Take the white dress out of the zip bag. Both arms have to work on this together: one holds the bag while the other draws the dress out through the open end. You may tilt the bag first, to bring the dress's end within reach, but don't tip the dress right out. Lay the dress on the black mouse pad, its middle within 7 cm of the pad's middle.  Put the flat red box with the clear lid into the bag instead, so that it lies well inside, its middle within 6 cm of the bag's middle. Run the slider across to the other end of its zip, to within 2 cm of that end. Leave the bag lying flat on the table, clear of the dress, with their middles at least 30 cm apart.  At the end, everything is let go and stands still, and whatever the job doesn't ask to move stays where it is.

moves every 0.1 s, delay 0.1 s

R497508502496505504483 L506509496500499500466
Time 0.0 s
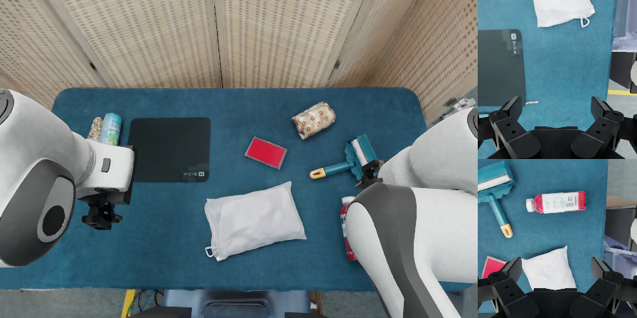C567 R563643281500600500496500400085e556557163 L438640287501600503498503400085e433558166

R494515504491511508483 L512518493500498500466
R490527508484520514486 L521533486500496500470
R487537512478526519495 L530545482500494500480
R486543516473530522500 L536555477500493499490
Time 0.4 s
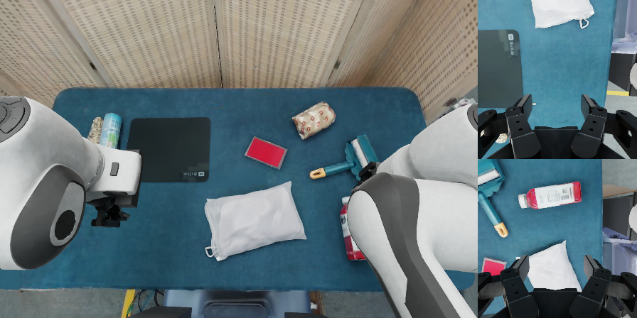C567 R561647281492600495486494401068e557555169 L440644285500600502500502400056e433558166

R486547519471532523500 L538560474500492499500
R486547521470533523500 L539562473500492499500
R486547521469533524500 L538562473500492500500
R485546521469533524500 L538563474500491500500
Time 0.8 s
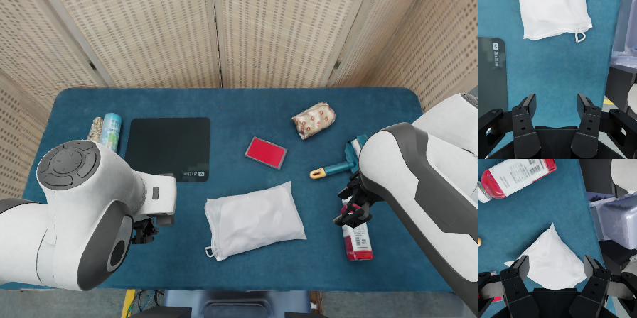C567 R555659285465591477461464415068e560550192 L452660278500600501506501400051e433558166

R486545522470533524500 L538563474500491500500
R486545522470533524500 L538564475500491499500
R485544522470532524500 L538564475499492499500
R486543521471531524500 L535560476498492499500
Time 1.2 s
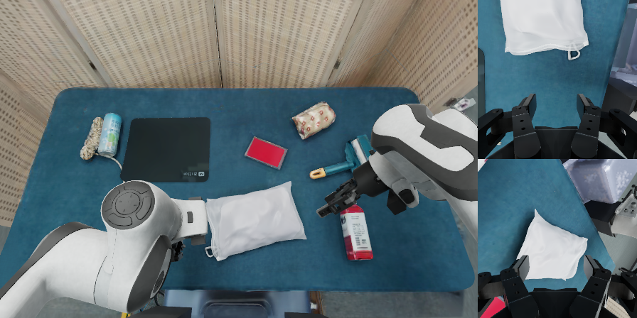C567 R550672289437572471449433446068e564552217 L463677271500600502513502401051e434555172

R487541521473529523500 L533556478498493500500
R490534519477524519500 L527547482498493500500
R492527517481520516500 L523540485498494499500
R495515513488512511500 L515527490498496499500
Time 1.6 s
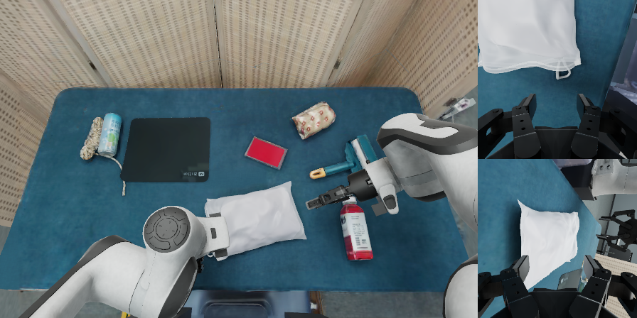C567 R546684293417551477453414479068e569560236 L472691266499600501519501402051e437552184

R497506510493507507500 L509517494498497499500
R499499507496504504500 L506510497
R499496506497503503500 L505505499
R499495505497502503500 L505504500
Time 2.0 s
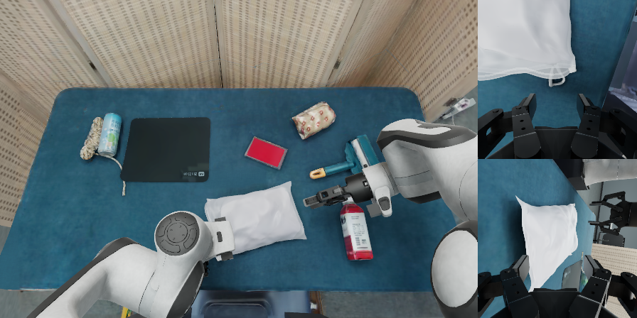C567 R546688295413545480457411488068e571564242 L474695264499600500521500402051e439550191

R499496503497502503500 L505504500
R499498502498501502500 L504504499
L503503499
R500502501 L502502499
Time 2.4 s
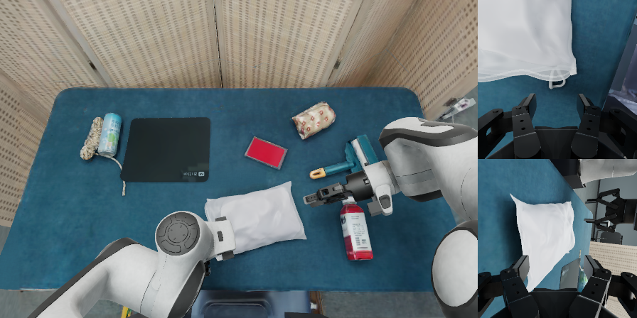C567 R545686296412543480458410490068e571564243 L475696264500600500522500402051e440550192

R500502501
hold
hold
hold
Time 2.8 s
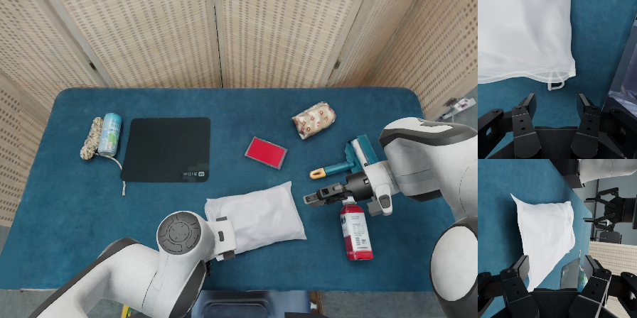C567 R545687296412542480459409491068e571564243 L475697264500600499522499403051e440550193

hold
hold
R496513499501500497481 L499513500
R494526500502499494481 L498526500
R492536500502499492484 L497534499
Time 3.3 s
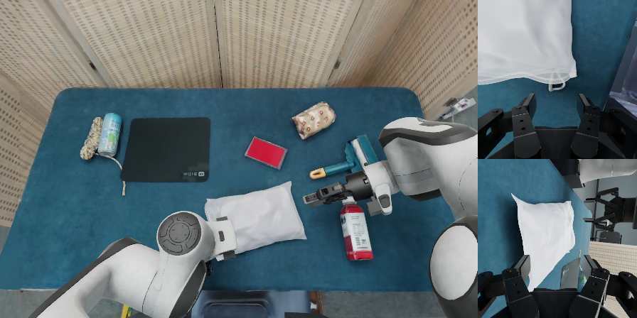C567 R545688297412543480458410490060e571565244 L476697264501600500522500402051e441550195

R491540498502499492493 L495537498
R489537496502499494500 L494533499
R489533495503499496500 L495528500
R488526494503499497500 L496524501
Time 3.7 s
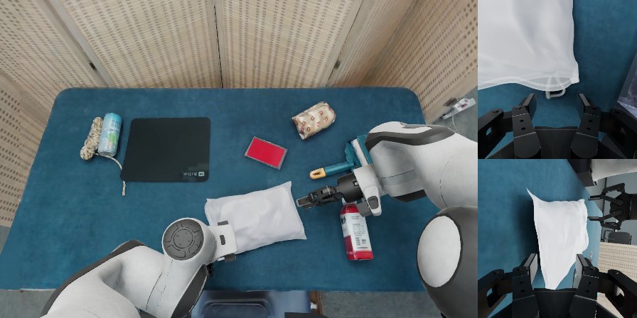C567 R543697297414547480453412491049e570567248 L476706264500600501522500403051e444550208

R487522494503499497500 L497522502
R490515495503499497500 L498516503
R494510496503499497500 L499511503
R497507496503499497500 L499506503
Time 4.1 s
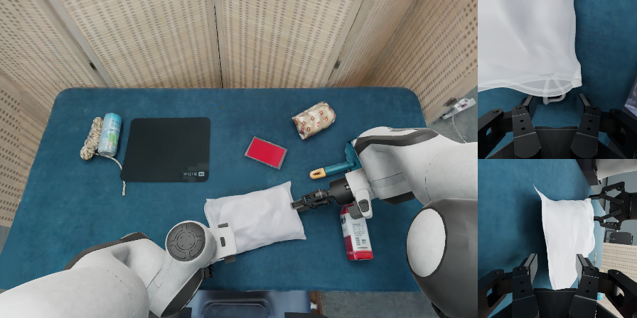C567 R539702296414548480453412491049e570570250 L475711263500600500522500403051e445551218

R500506496503499497500 L498503503
R500506496503499497500 L497501503
R500506496503499498500 L496501503
R499504496503499498500 L496501503
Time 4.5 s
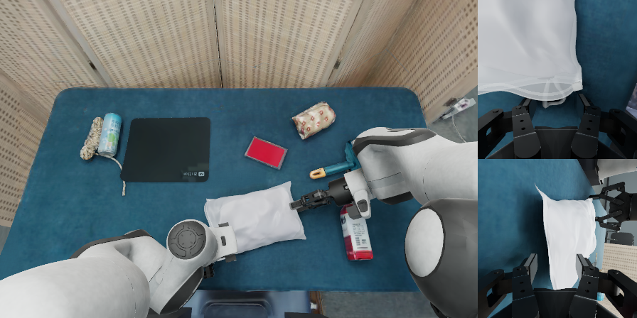C567 R539702296415548480453413490049e569570251 L476712263500600500523500403051e445552221

R499502497 L497501502
hold
R501498499
R502497500
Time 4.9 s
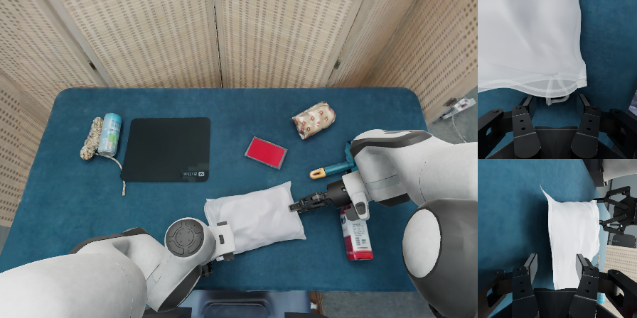C567 R539704295416550480452413488049e569570251 L474712264500600499522499403051e445552221

R502497500
R501497500
R500497500
R499498500
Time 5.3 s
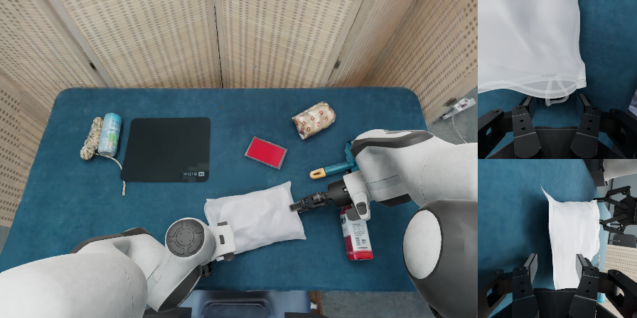C567 R539704295416550480451414488049e569569250 L475712264500600499522499402051e445552221

hold
hold
hold
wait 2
L500500500500500500460
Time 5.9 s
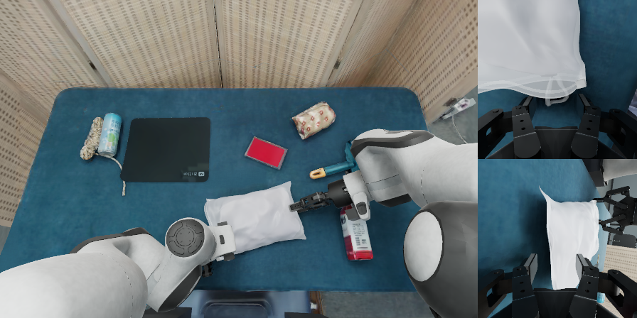C567 R539703295416550480451414487049e568569250 L475712264500600499522499402051e445552221

L500500500500500500460
L500500500500500500460
L500500500500500500463
L500500500500500500472
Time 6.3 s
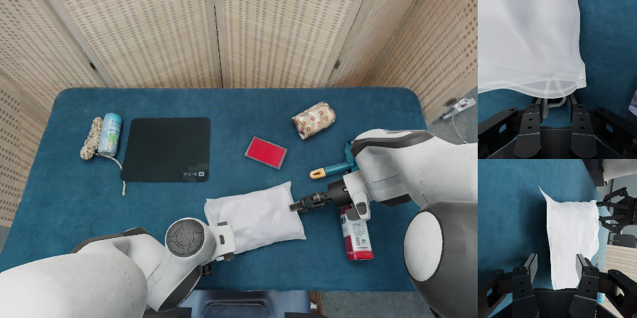C567 R539703295416550480451414488049e568569250 L475712264500600499522499402028e445552221

L500500500500500500473
L500500500500500500473
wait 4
R494500499
R487500497
R481500496
R477500494
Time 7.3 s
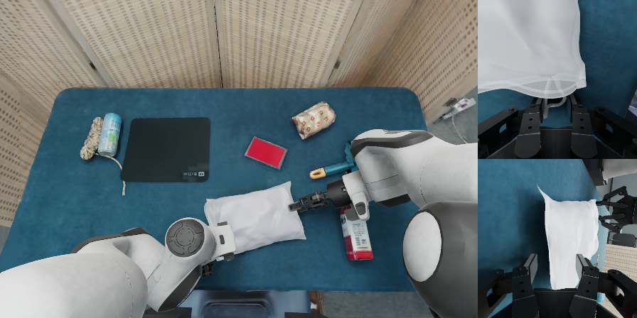C567 R538703295415550481452413488049e568569250 L475712264500600499522499402027e445552221

R476500494
R476500494
R482498495
R488497495
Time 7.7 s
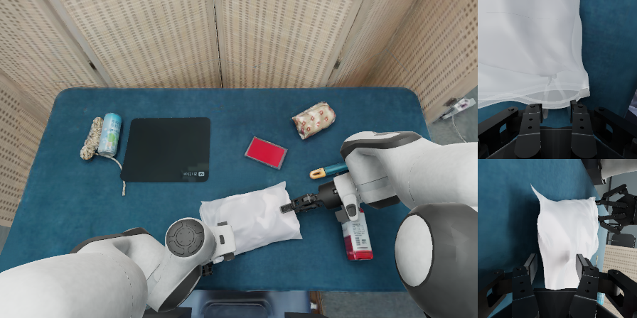C567 R532704294415549480452413488049e566569250 L475712264500600499522499402027e445552221

R492496496
R495496497
R495496497
R495497498
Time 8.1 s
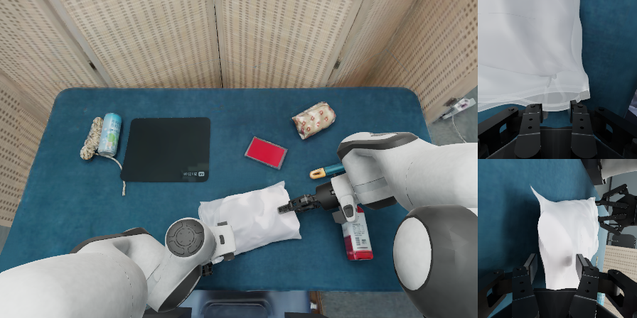C567 R531704294415550480452413488049e565568250 L475712264500600499522499402027e445552221

R496497498500500500460
R497497498500500500460
R499498499500500500460
R500499500500500500463
